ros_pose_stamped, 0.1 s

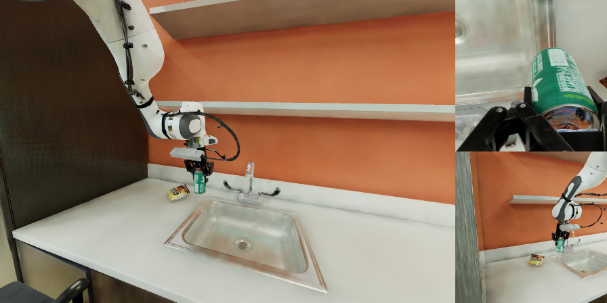R 620 -29 148, 21 -3 -98, 8 100 -1, 58. Camera 23 -326 394, 95 27 -16, 29 -96 5
pose: {position: {x: 0.6204, y: -0.0295, z: 0.1476}, orientation: {x: 0.039, y: 0.993, z: -0.010, w: 0.107}}
gripper: {position: 0.0584}

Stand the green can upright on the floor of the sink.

pose: {position: {x: 0.5684, y: -0.1035, z: 0.1491}, orientation: {x: 0.092, y: 0.989, z: -0.012, w: 0.118}}
gripper: {position: 0.0188}
